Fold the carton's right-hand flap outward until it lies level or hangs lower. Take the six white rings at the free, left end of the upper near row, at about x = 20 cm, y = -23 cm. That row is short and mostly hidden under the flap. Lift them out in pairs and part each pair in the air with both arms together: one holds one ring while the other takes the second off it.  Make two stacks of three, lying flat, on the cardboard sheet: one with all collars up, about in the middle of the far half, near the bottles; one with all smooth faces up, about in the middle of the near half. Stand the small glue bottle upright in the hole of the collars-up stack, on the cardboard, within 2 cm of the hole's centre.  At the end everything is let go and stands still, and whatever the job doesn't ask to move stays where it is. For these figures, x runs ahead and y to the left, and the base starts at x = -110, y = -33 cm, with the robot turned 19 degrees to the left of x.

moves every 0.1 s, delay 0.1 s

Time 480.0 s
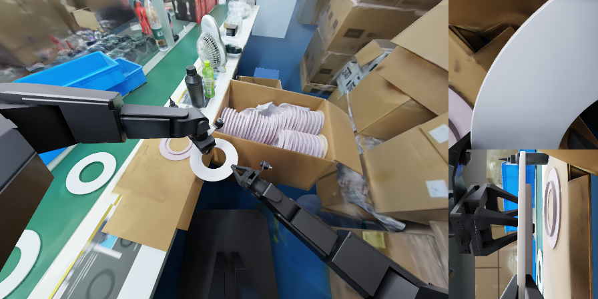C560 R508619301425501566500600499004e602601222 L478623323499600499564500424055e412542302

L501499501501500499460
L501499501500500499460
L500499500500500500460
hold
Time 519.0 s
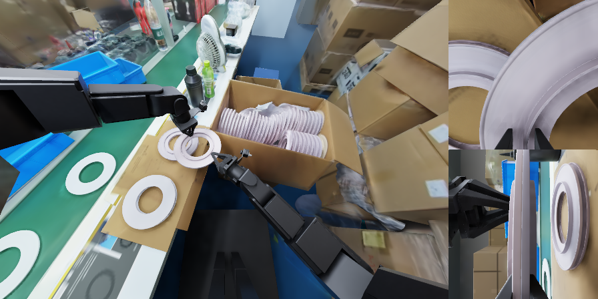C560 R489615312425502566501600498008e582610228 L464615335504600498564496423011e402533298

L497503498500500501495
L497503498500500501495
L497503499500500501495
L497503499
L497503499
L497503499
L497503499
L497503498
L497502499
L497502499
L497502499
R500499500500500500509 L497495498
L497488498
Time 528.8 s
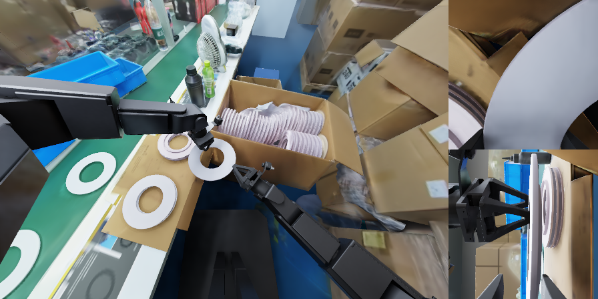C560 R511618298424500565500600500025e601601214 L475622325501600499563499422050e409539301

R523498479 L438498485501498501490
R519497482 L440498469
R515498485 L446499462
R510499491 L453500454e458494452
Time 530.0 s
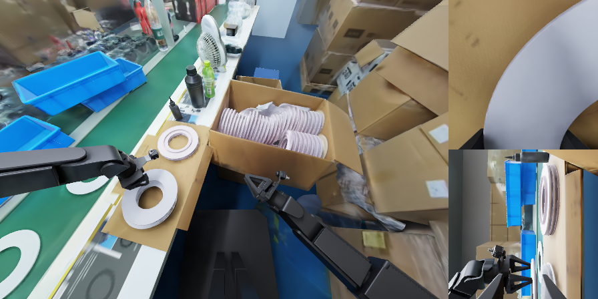C560 R521616289424501565501600500025e610594206 L422626288502600501563500423050e372527257

L482517494499497503490
L488513498500498502490
L493511499
L494507501
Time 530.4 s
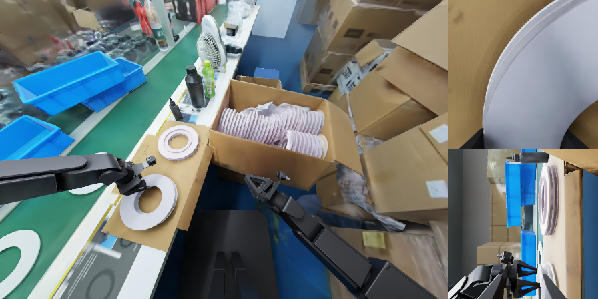C560 R521616289425501566501600499025e610594206 L418631285501600500564500423050e371528256

L495504501
L497503502
L498503502
L498503502500500501521
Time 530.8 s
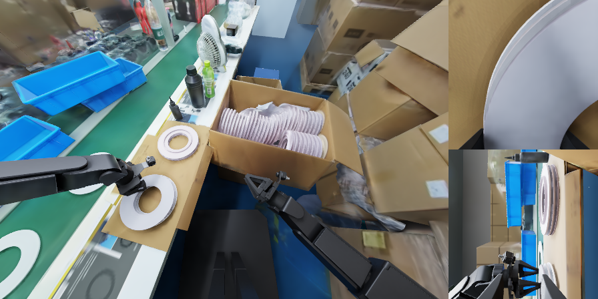C560 R521616289425501566500600499025e610594206 L418632285501600500564500423050e371528256

L498503501500500501521
L499502501500500501519
L499502500
hold
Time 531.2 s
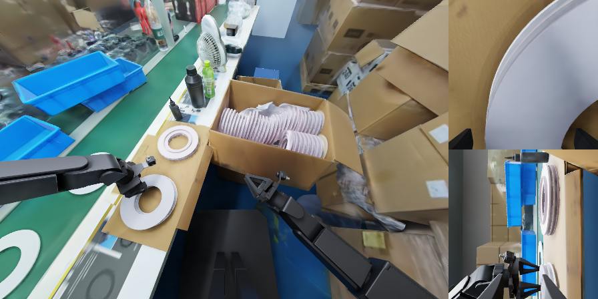C560 R521616289425501566500600499025e610594206 L417632286500600501564500423069e372528256

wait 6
L500494500
L500489500
L501472501
L502458502
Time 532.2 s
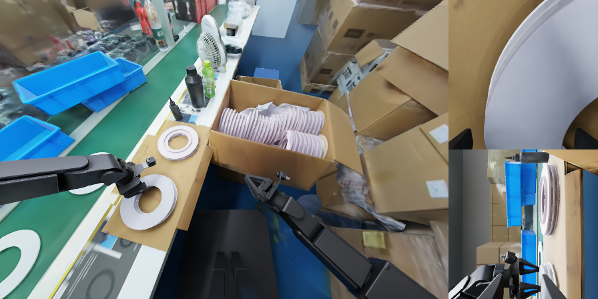C560 R521616289425501566500600499025e610594206 L417631284498600498564500423069e371527255

L503453512505496497500
L507458520507494496500
L513464537511490495500
L514468551515486494500
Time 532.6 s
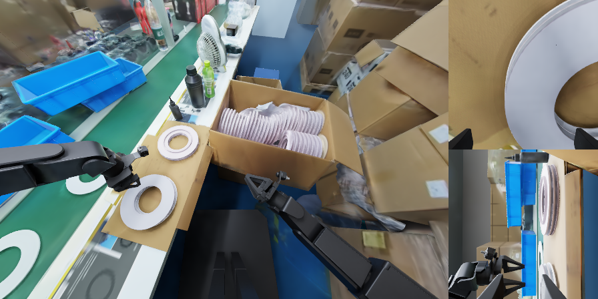C560 R521616289425501566500600499025e610594206 L418617289500600502569501428069e369522250

L517473561518484493500
L521477565518484492500
L520480566517484493500
L516482568517482494500e511518527
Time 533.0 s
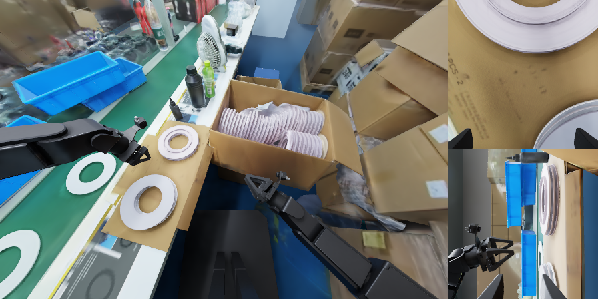C560 R521616289425501566500600499025e610594206 L423609312505597525586509449069e371523256

L517484568517482493500e513522529
L518489565516482492500
L515491562515482493494
L515491563515482493494
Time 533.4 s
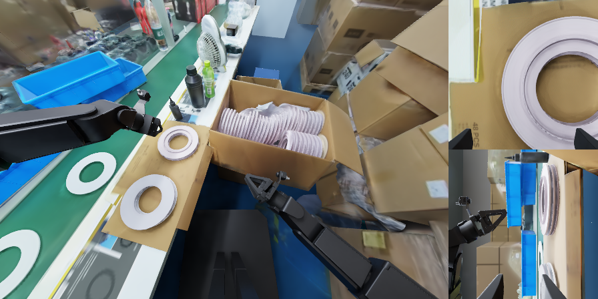C560 R521616289425501566500600499025e610594206 L430603339503587550597510477068e378531268

L513493557514484494493
L511496550512486494500
L507498539509488495500e519525517
L504498532507489496500e517522513
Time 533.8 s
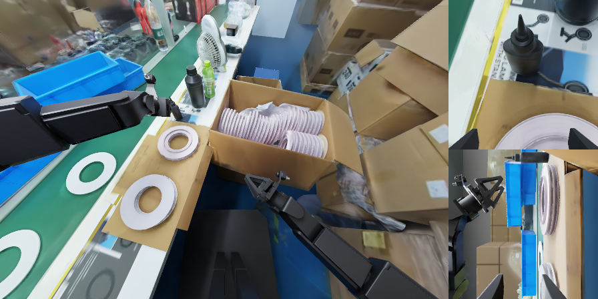C560 R521616289425501566500600499025e610594206 L435601361497575566600504499061e387539280

L502499521505493497500
L501498514503496498500
L497497507502497499500
L498498504
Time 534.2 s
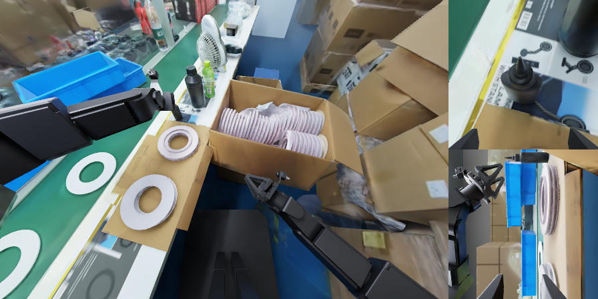C560 R521616289425501566500600499025e610594206 L436601369493571570600501508061e391545284

L500498501
L500498501
L501498501
L501498501
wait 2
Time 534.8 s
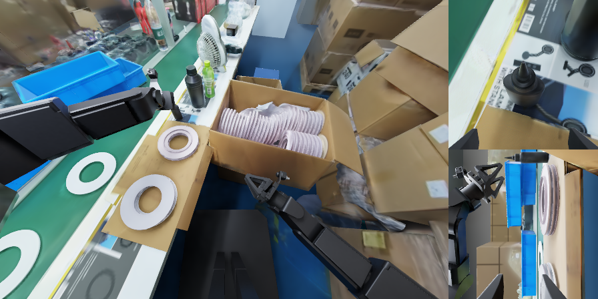C560 R521616289425501566500600499025e610594206 L436600369493571570600501509061e392545284

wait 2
L500503505
L499507509
L496517518
L494525525
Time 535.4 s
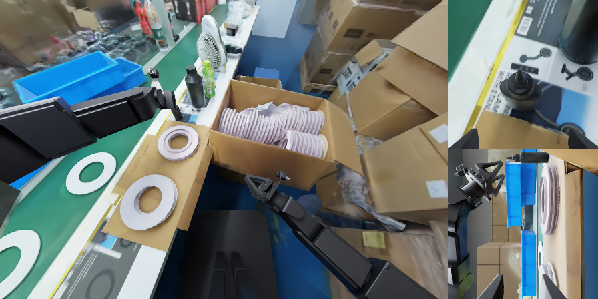C560 R521616289425501566500600499025e610594206 L437602372494570571600500508061e393546285

L491528525
L490525522
L489518517
L491514513
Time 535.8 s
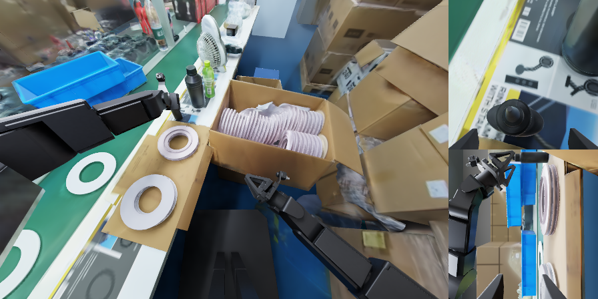C560 R521616289425501566500600499025e610594206 L437611381494571571600500508061e399550289

L493510509
L495508507
L496505503
L497502501
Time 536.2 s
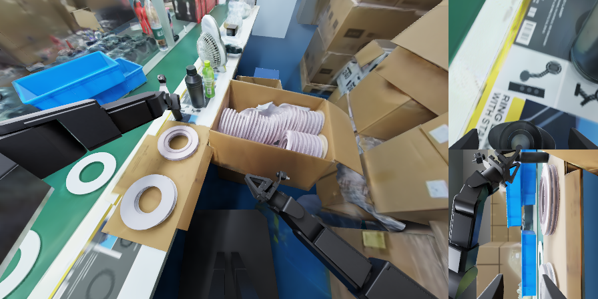C560 R521616289425501566500600499025e610594206 L435614384493571570600501509061e401551291

L498501500
L498501500
L498501500
L498501500
L499501500500500500460
L498501500500500500460
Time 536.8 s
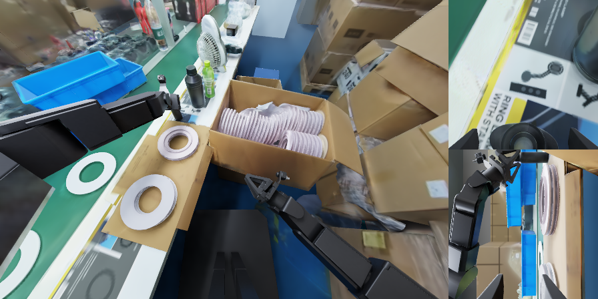C560 R521616289425501566500600499025e610594206 L435614384493571570600501509054e402551291

L499500500500500500460
L499502499499500500474
L499501499500500500476
L499501499500500500476
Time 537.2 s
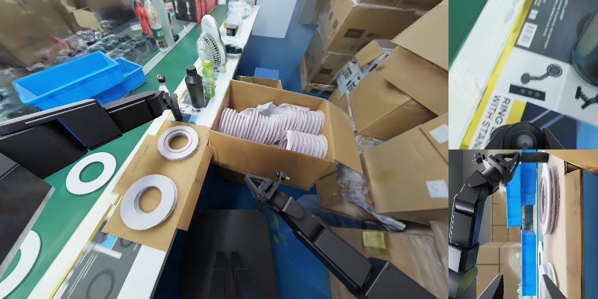C560 R521616289425501566500600499025e610594206 L435614385494570571600500509025e402551291

L499501499500500500476
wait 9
L501495499
L501489499
L502471497
L501456497
L503443488504505500490
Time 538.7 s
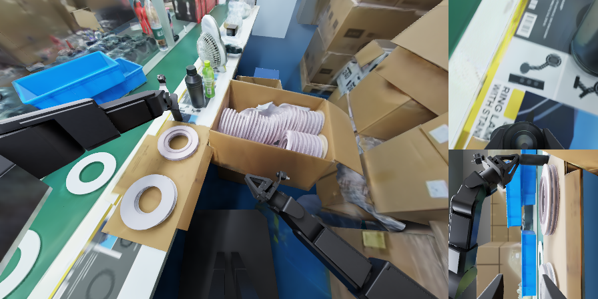C560 R521616289425501566500600499025e610594206 L435612381493574567600501510025e400550290

L508440478505508499490
L512456464504513499490
L514470459504516500490
L514482458502522500490
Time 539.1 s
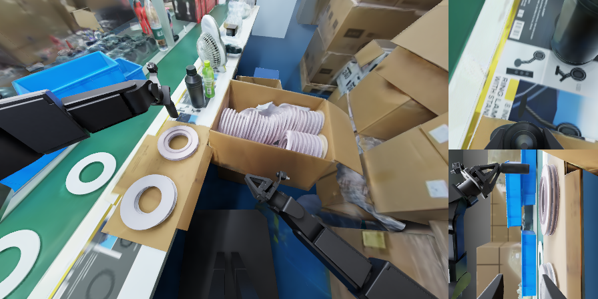C560 R521616289425501566500600499025e610594206 L437597371501572569600500499025e390542283

L513488459502526500490e472490464
L506493459502521501490e475493465
L504495458501516499490
L508499464503511499490
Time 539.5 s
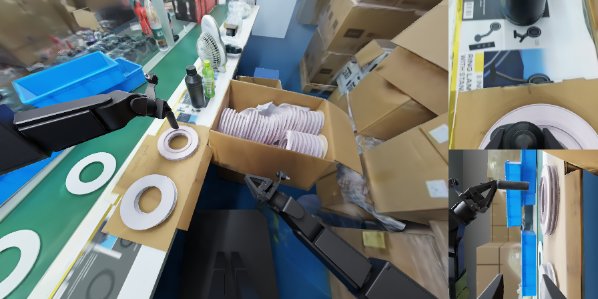C560 R521616289425501566500600499025e610594206 L442597353523573564594499467025e380539271

L508508468503506500490
L508521477501504500490
L505524488
L500521499
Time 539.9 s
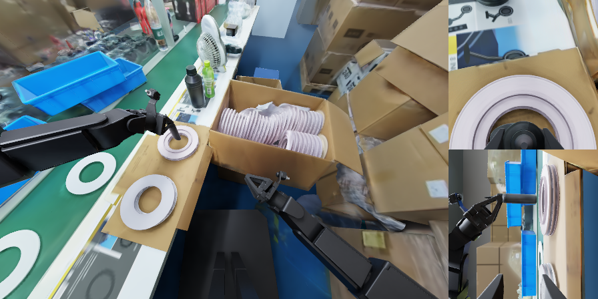C560 R521616289425501566500600499025e610594206 L445603341530572563591499458025e377539265

L497520505
L500515507
L501510507
L501505507
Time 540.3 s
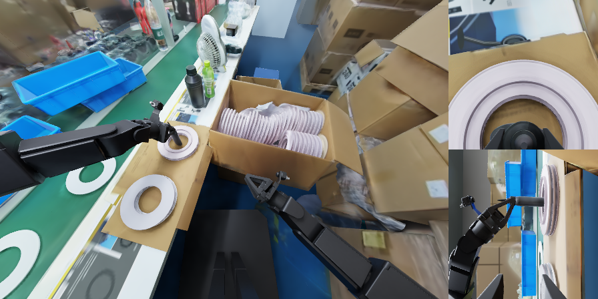C560 R521616289425501566500600499025e610594206 L444612340529572563591499459025e378543265

L500503507
L501500507
L501500506
L501500506
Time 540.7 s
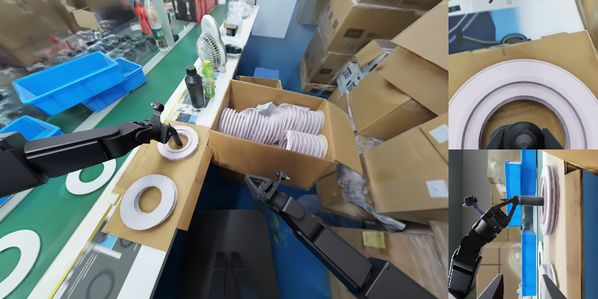C560 R521616289425501566500600499025e610594206 L444613340529571564591500459025e378544266

L501499505
L501499505
L501499505
L501500504
L500500504
L500499503500500500534
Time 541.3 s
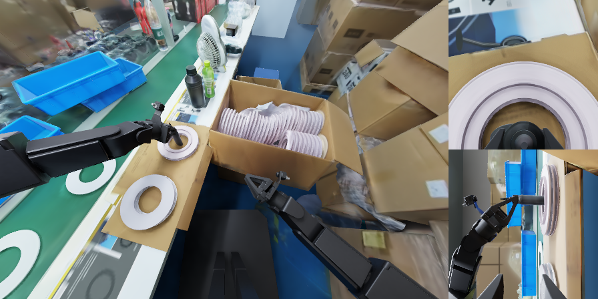C560 R521616289425501566500600499025e610594206 L445613341529571564591500459025e379544266

L499500502500500500534
L499499502500500500529
L501498501500500500509
L501497501
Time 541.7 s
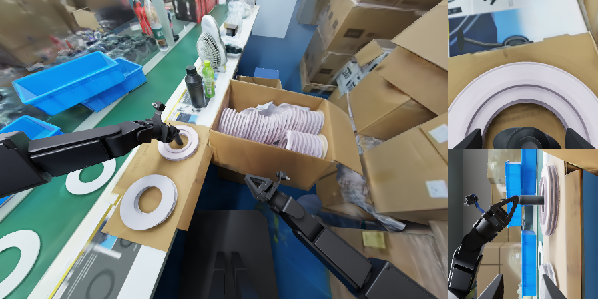C560 R521616289425501566500600499025e610594206 L444613342529571564591500459057e379544266

L502499499
hold
L499495496
L497491492
L493479482
L486470475
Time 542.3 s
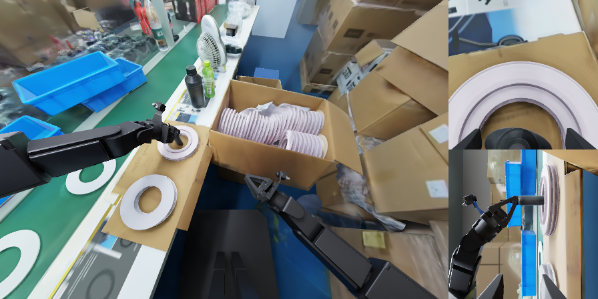C560 R521616289425501566500600499025e610594206 L445612340530571563591499458057e378543265

L483462473
L487456475
L492459480
L493466484
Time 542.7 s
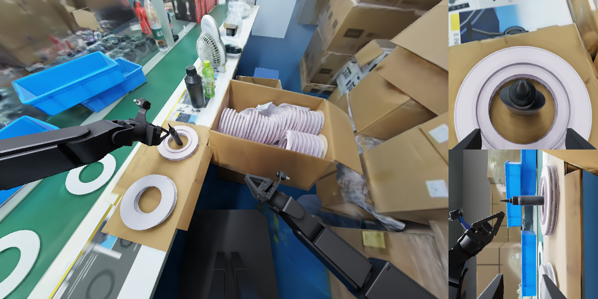C560 R521616289425501566500600499025e610594206 L440600330529572563591500458057e372534256

L496477490
L497482494
L498489497
L497492498
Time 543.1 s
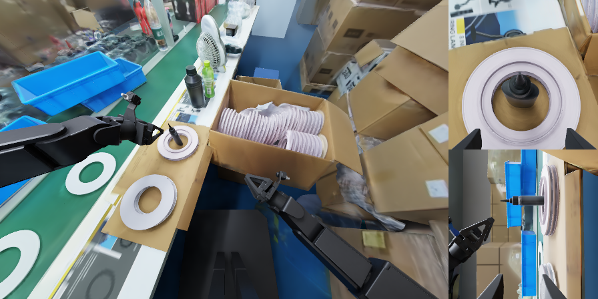C560 R521616289425501566500600499025e610594206 L439594326530572563591499458057e370530251

L496494499
L496495499
L497495499
L497495499
L497495500
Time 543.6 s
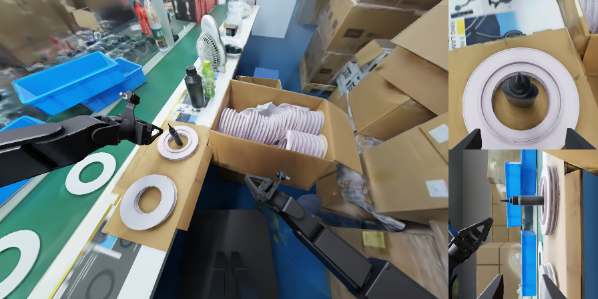C560 R521616289425501566500600499025e610594206 L439593326530572563591499458057e370529251

L498497500
hold
hold
hold
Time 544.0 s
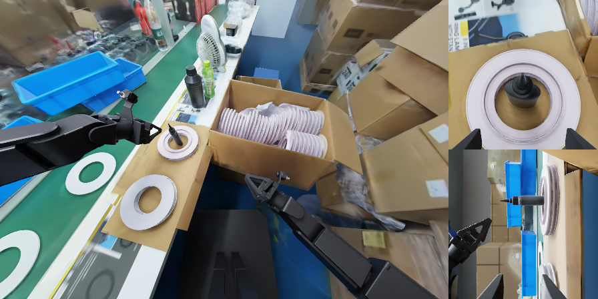C560 R521616289425501566500600499025e610594206 L438592326530571564591500458057e370528250

hold
hold
hold
hold
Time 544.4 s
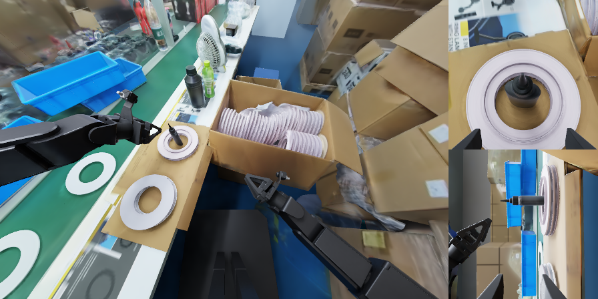C560 R521616289425501566500600499025e610594206 L438592326529571564591500458057e370528250

hold
hold
hold
hold
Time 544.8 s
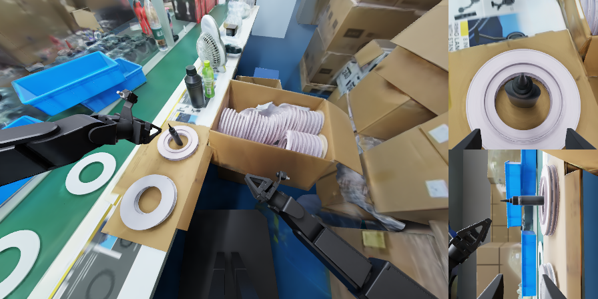C560 R521616289425501566500600499025e610594206 L438592326530571564591500458057e370528250

hold
hold
hold
hold
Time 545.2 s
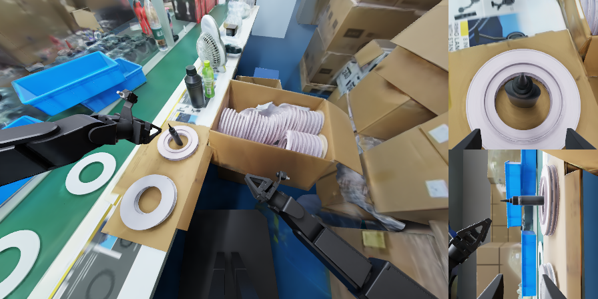C560 R521616289425501566500600499025e610594206 L438592326529571564591500458057e370528250

done
